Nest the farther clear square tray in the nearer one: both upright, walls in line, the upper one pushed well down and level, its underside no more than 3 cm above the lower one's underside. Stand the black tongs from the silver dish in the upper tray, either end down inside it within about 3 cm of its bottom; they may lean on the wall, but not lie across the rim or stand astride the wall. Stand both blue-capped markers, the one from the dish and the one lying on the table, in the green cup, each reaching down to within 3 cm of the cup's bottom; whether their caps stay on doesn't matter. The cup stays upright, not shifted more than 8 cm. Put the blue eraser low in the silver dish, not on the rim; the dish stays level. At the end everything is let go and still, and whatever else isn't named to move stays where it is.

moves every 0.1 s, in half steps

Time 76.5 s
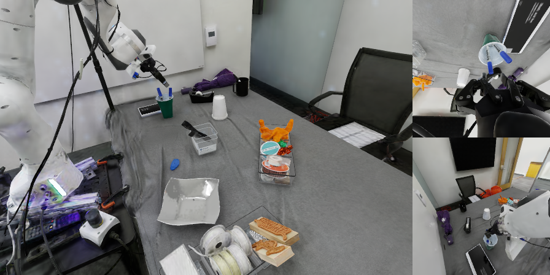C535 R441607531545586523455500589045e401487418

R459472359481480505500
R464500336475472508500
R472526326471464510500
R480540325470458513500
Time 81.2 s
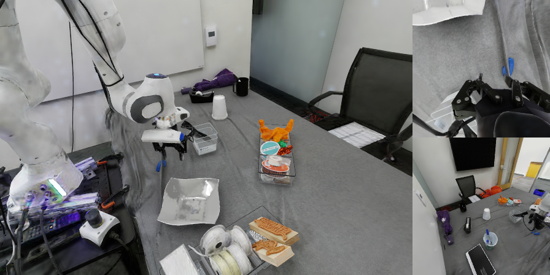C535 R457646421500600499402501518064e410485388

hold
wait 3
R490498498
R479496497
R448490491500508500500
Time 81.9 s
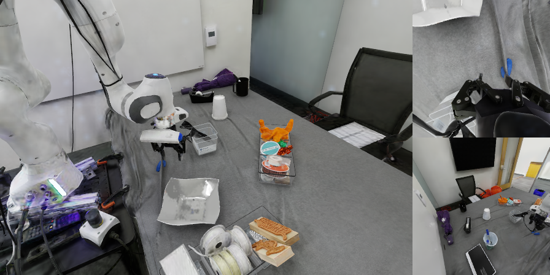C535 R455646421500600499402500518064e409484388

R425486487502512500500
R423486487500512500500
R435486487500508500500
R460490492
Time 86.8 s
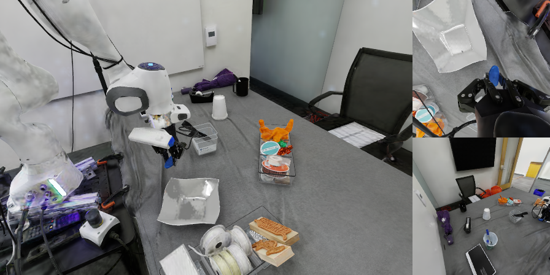C535 R460631399500600501409500541030e392475383

R586474332496532501490
R585498338498526502490
R582518344498520502490
R565538379501510504490
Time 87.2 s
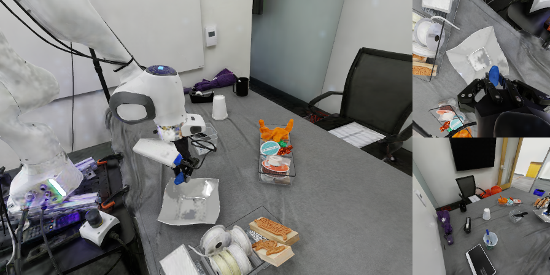C535 R473627375501600500416501555030e394477376

R547550410
R529546449
R516536473
R510520484
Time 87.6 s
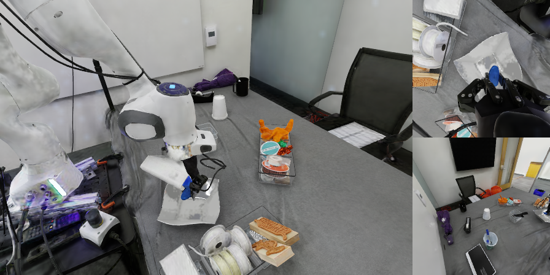C535 R478634365499600502418498558030e403482368

R506506487494496499490
R504498487494496499490
R504496487494498499490
R502496488494498499490
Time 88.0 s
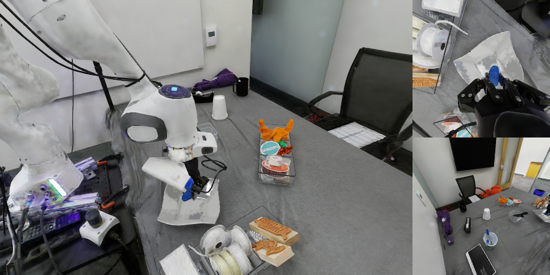C535 R479635365499600502418498557030e404483367

R502496488494498499490
R501496490494498499490
R501496494
R502496498
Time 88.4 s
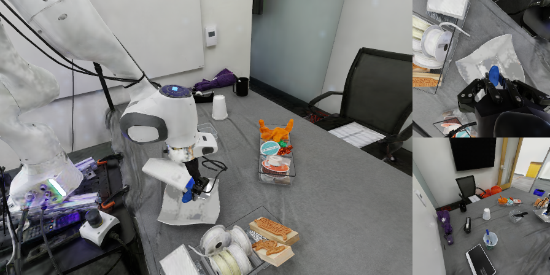C535 R479635363499600500417499556030e404483367

R500496500
R500496500
R500496500
R500496498
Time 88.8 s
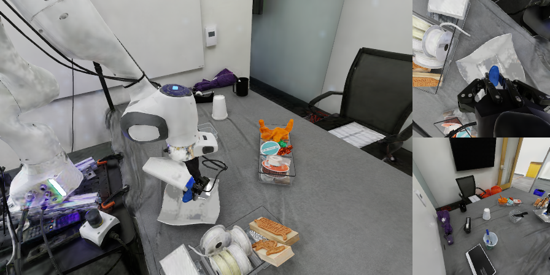C535 R479635363499600500417499556030e404483368

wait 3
R496500503
R496500503
R496500503
R496500503
R496500503
hold
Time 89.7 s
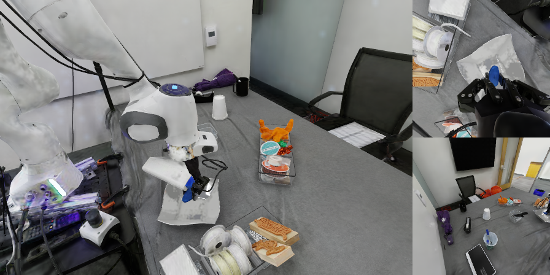C535 R479635363499600499417500556030e404483368

hold
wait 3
R502510500
R506522499
R508548499
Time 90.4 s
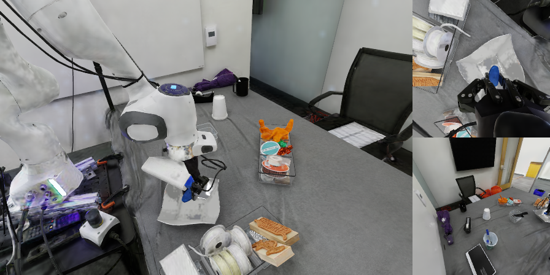C535 R479635363500600499417500556030e404483368

R508574499
R508588499
R510592501
R510576499
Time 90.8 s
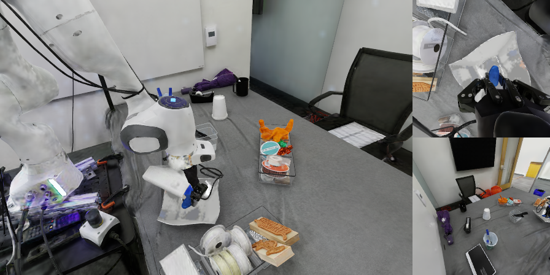C535 R478644364500600499417500556030e410487366

R512560496
R512540496
R511526494
R511518494
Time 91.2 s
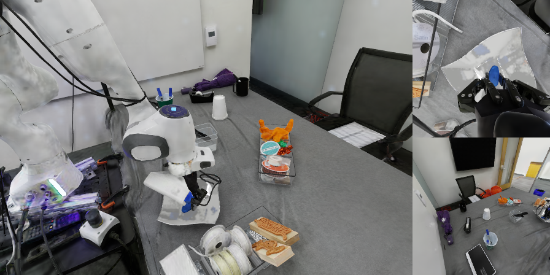C535 R477648364500600500417500556030e413490365

R513514494
R513514494500500500519
R513514494500500500519
R513514494500500500519
